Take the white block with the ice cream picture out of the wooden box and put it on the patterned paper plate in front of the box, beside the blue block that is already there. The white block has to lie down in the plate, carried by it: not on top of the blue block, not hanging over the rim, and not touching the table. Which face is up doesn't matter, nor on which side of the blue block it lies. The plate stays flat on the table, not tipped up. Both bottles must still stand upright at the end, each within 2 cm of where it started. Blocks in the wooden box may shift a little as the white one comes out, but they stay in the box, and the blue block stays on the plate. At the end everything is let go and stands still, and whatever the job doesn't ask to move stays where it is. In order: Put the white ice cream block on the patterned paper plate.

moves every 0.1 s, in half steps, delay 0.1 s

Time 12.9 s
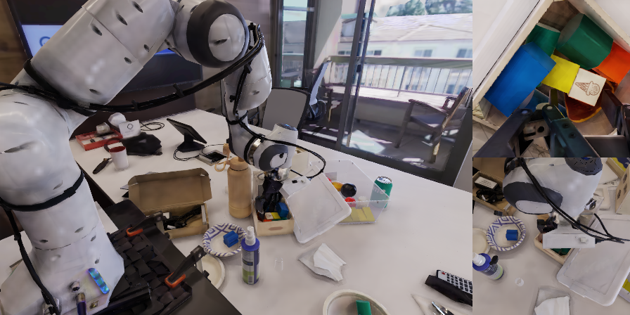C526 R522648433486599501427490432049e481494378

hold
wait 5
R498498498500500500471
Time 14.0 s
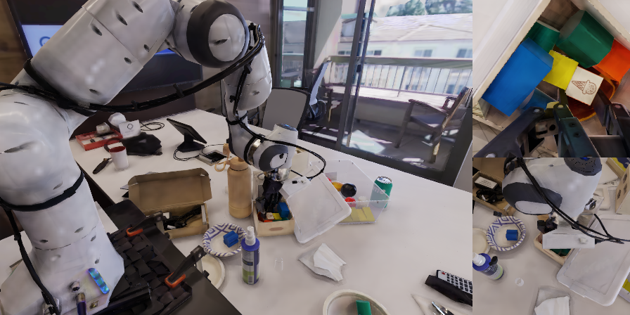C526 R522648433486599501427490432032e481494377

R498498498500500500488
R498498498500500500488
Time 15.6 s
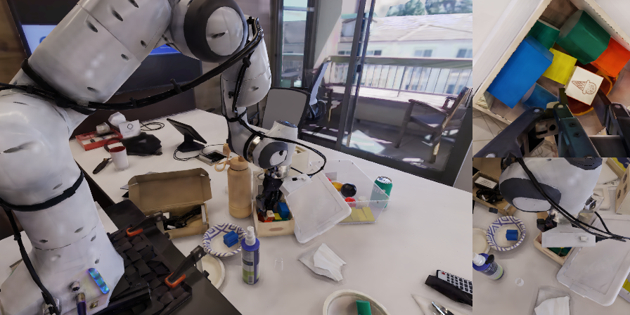C526 R522644433487599501428492432032e479491376

R447378447492480496490
R424412434492478496490
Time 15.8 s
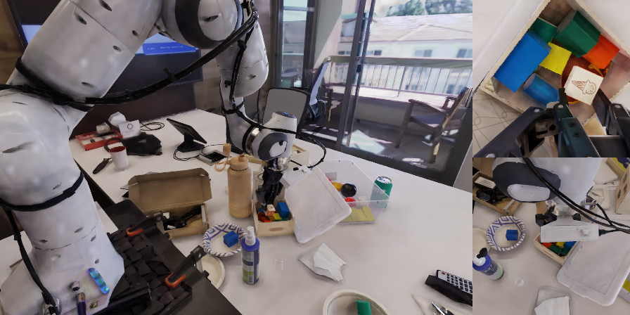C526 R522636432489599500429493430032e477485374

R410446431492480496490
R406476433494480496490
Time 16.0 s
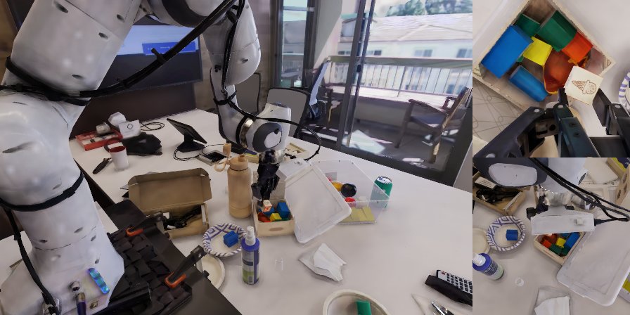C526 R517630427490600498433492426032e472477372

R432492454498486496490
R436506462498486494490
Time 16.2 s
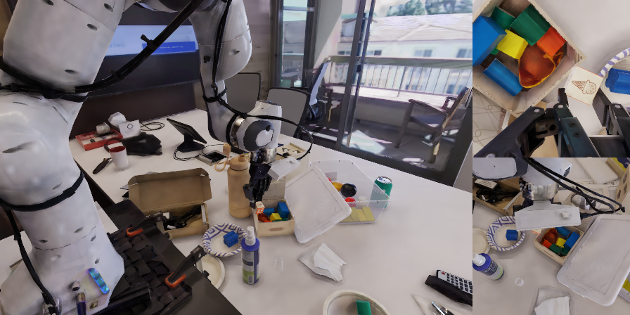C526 R510628422491599495436491424032e469473370

R438512468498486492490
R430518466498484492490
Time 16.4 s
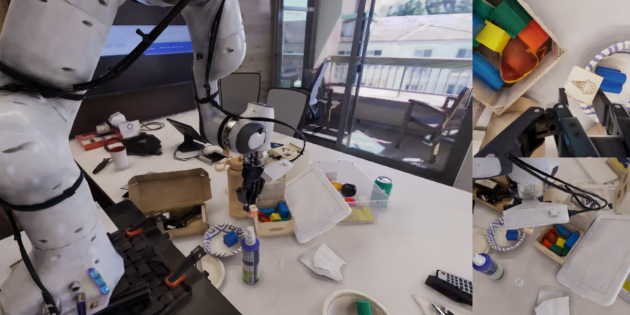C526 R504629419491600495439491421032e467471370

R447512475498488492490
R447512475498488492490
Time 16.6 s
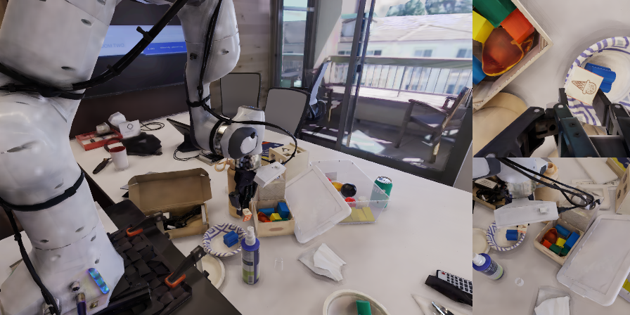C526 R498631416493600494442491419032e466470371

R447514473497488490490
R442518471497488490490
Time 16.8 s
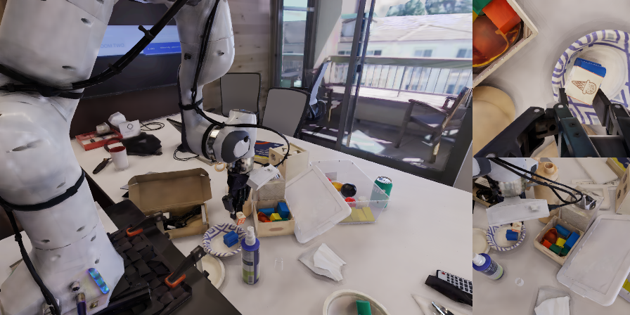C526 R494633414494600493445491417032e464470372

R453514477498490492490
R459512484498492492490
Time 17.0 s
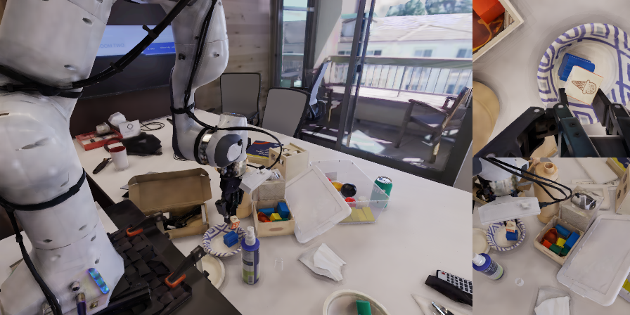C526 R490634412495600492447491416032e463470374

R471508486498492492490
R479508489498494492490
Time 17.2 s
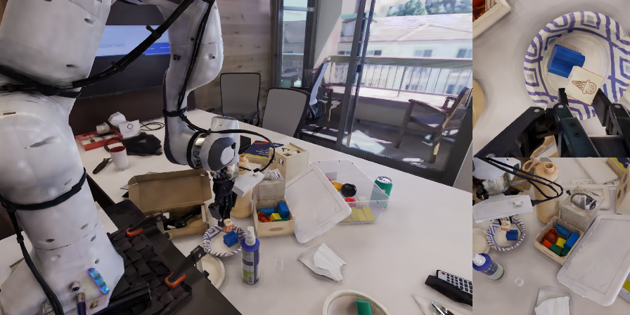C526 R484636409496600492449491414032e461470376

R482506493498494492490
R488504495500496494490
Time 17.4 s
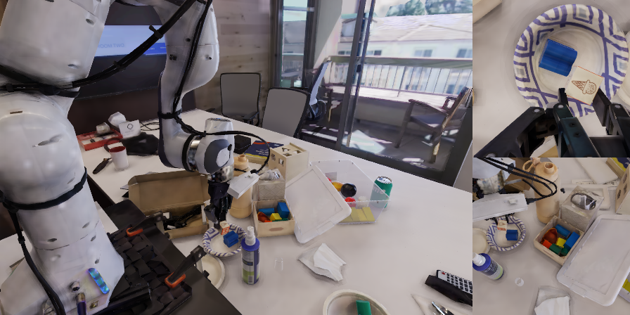C526 R480637408497600491451491413032e459470378

R494504498500496494490
R498504498500496494490
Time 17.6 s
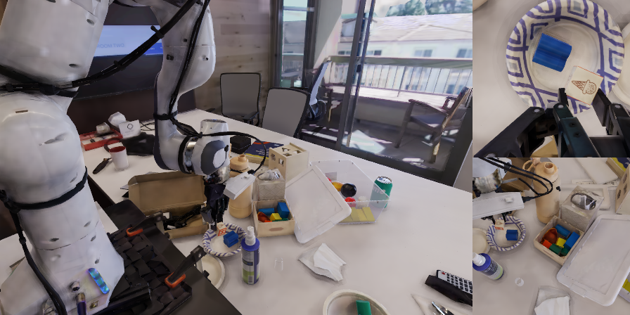C526 R478637407498600491452491413032e458470379

R502504498500498494490
R502506500500498494490
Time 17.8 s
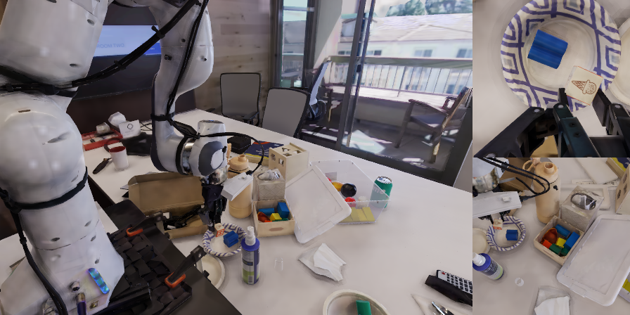C526 R477638406498600491453491412032e457470380

R502506502500498494490
R506506504500498494490
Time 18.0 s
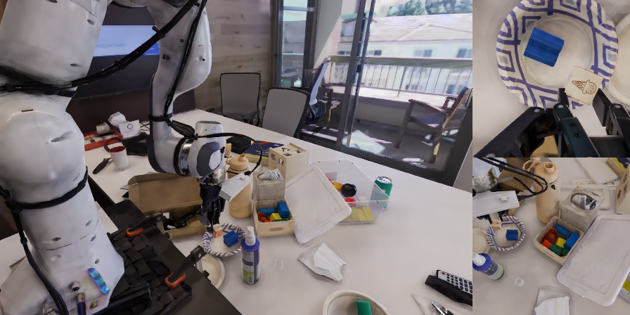C526 R475638406499600491453491412032e457470381

R512506507
R516504509
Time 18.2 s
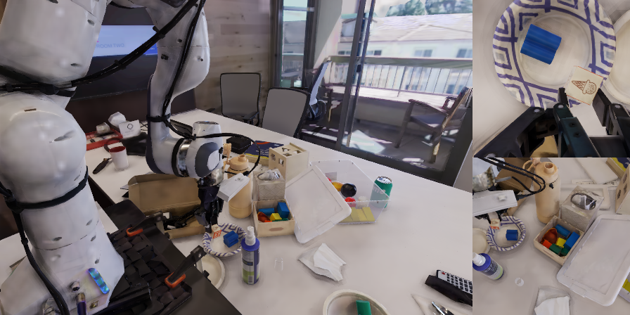C526 R474638405499600491454491412032e456470382

R520504509
R520504507
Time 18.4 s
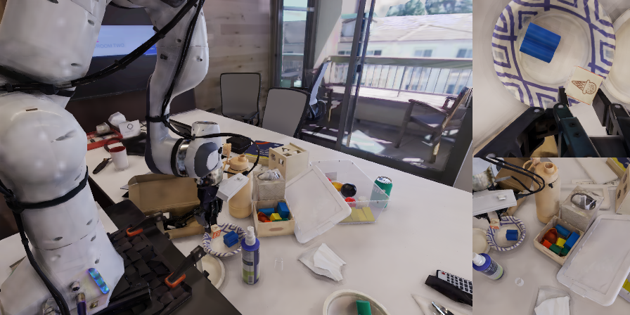C526 R474638405499600491454491412032e455470382

R520504507
R516504509
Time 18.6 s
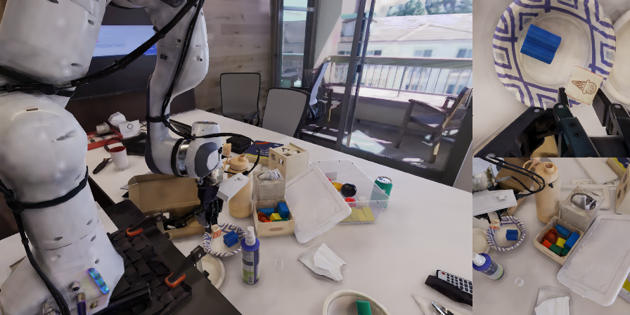C526 R475638405500600491454492412032e455470382

R512506509
R510506509
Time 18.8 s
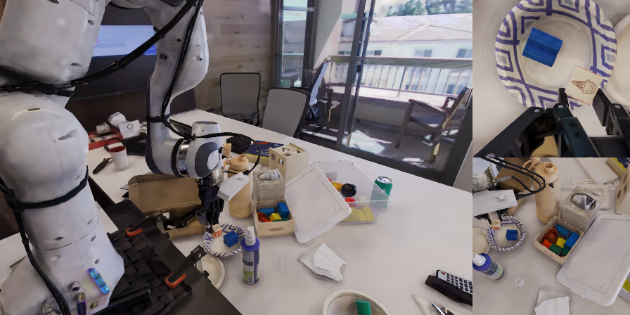C526 R475638405501600491454492412032e455470382

R508506506
R504506502
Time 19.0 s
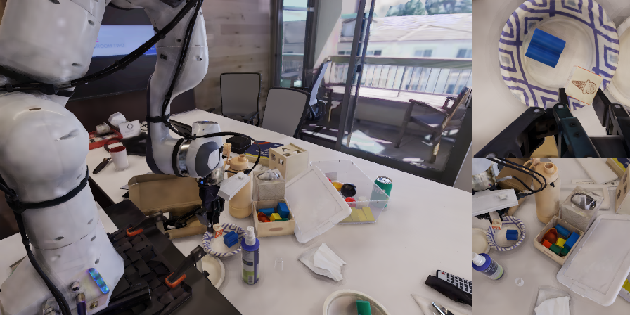C526 R476638406501600491454493412032e455470383

R502504500
hold
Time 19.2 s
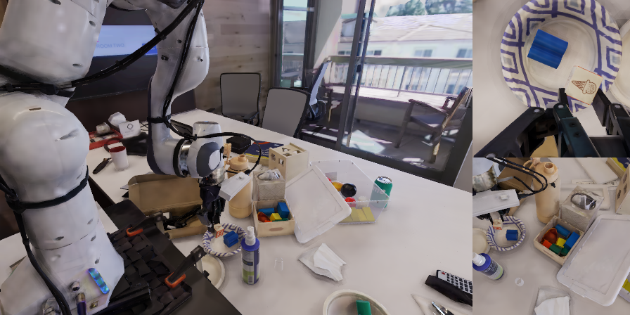C526 R476638406502600491454493412032e455470383

hold
hold
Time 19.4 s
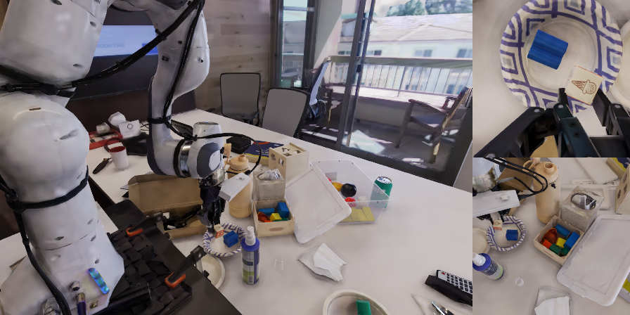C526 R476639406501600491454492412032e455471383

hold
R502516498
R504530498
R504536498
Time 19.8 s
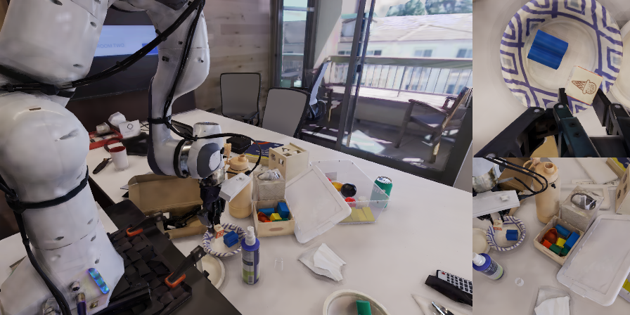C526 R477639406501600491454493412032e455471384

R504540498
R502538500
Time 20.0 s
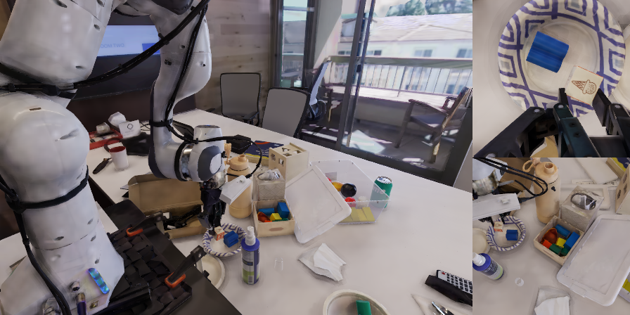C526 R477641406501600491454493412032e456472385

R502534502
R502530502
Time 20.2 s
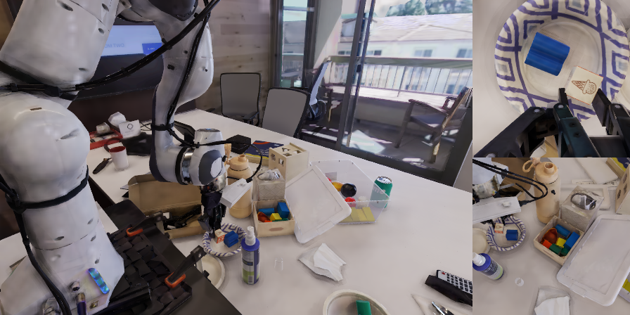C526 R477644406501600491454492412032e458475387

R502522502
R502520502
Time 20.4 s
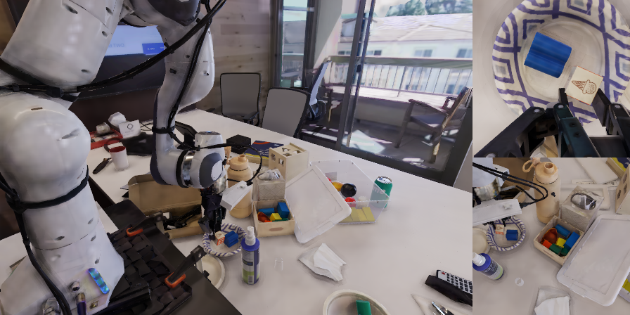C526 R477646406501600491454492412032e458477388

R502518502
R502520502
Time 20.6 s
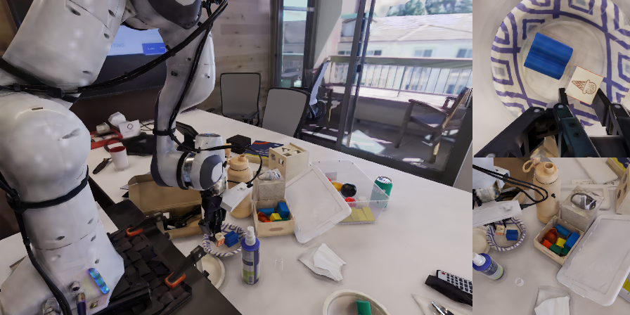C526 R477647406501600491454492412032e459479389

R502518502
R502514502
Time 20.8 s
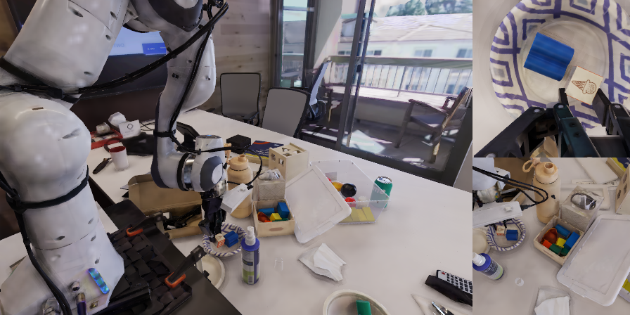C526 R477649406501600491454492412032e459480390

R502508502
R502504502
